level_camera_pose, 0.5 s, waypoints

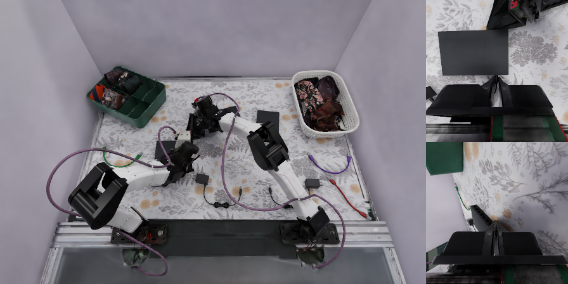R -146 937 594, -76 64 13, 65 74 16, 0. L -134 924 463, -1 71 70, 100 1 0, 9. Camera 950, -2 85 52, 100 2 0
R464734398424564513565574516000 L467731366499571570600501500009

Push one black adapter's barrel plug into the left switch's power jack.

R466732400424564514565574515000 L466731366499571570600501500047
